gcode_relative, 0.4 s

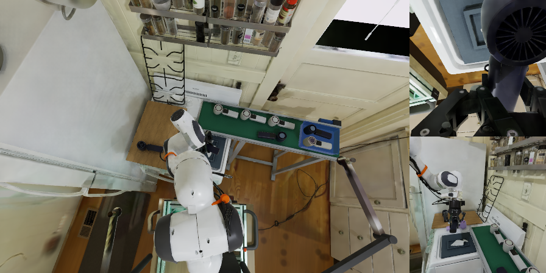R 387 -5 157, -17 -42 -89, 92 -38 0, 39. Camera 132 -7 1152, 31 3 -95, 6 -100 -1

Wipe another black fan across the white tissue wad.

G91 G1 X-19.2 Y-39.2 Z-32.0 A-1.4 B0.5 C-0.8 S0.1
